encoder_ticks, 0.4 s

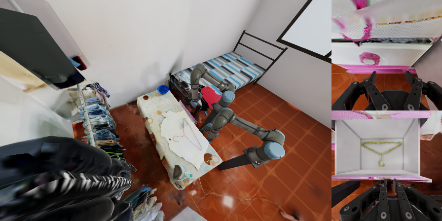R joints -134 -161 -124 18 97 -55, 236 -654 321, 16 3 -99, 19 -98 0, 24. L joints -149 -189 -88 23 131 -64, 308 -148 200, 69 13 -71, 18 -98 0, 88. Camera 878 236 1715, -18 -53 -83, -95 30 1
527,220,638,2258,3154,1426,24,351,-98,1052,2311,3535,1320,88

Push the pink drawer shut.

441,87,713,2322,3183,1340,24,351,-98,1052,2311,3535,1320,88
